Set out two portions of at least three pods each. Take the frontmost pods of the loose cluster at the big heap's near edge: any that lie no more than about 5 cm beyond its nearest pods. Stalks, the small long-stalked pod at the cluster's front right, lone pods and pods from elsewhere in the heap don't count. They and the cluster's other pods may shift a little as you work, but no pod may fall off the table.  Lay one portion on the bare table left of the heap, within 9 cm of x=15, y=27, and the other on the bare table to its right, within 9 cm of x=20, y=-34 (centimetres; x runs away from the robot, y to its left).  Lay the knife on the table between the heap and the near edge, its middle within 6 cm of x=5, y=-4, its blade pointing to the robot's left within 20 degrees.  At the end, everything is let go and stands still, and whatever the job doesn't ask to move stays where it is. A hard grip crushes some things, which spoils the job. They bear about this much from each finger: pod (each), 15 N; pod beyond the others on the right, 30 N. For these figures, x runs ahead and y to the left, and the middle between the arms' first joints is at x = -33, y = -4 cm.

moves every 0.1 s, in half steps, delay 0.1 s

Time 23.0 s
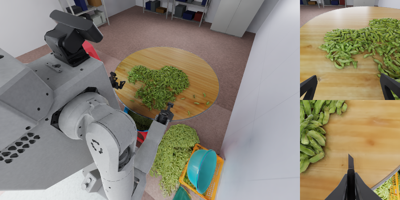C554 R535712376533571562589500454011e468683246 L432685445550532581585500447082e351681308

R450498505500464498500 L502512502503532529460
R451496503499464496500 L499510508505532529470
R448496505498464498500e591470459 L503510507503532527486
R448494507500464498500e595470468 L503512505503532527500
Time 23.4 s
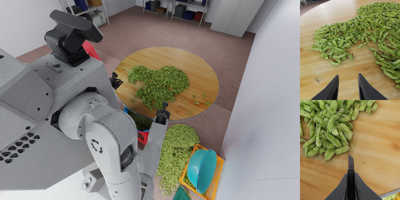C554 R523712378517571569597500476011e480679238 L432688445560541569570514430026e337679320

R450494507500462498500 L503512505503532529500
R454492510499462496500 L503512507503530529500
R453492512501464496500 L503510509503532527500
R453492514501464496500 L503512509503532527500
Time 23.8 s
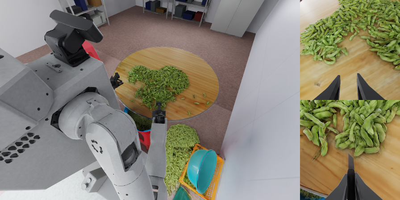C554 R510712380495571570600500506011e498673234 L434692444566553553546526415024e322674339

R453496514500464498500 L501514508503532529500
R454496516500466498500 L501512508503532529500
R458496519501466496500e578480530 L500508512503530527500
R458498521501464496500e577480538 L500508514505530527500
